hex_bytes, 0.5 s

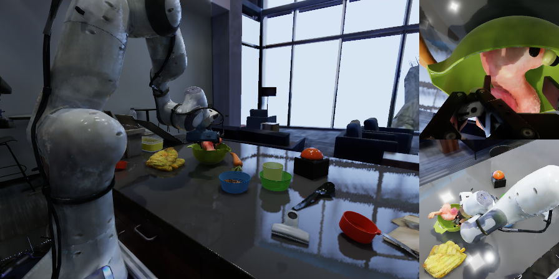R -12 251 1012, 15 81 56, -98 4 21, 61. Camera 345, 0 21 98, 100 2 0

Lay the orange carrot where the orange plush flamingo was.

8CF36070567C9236085E5
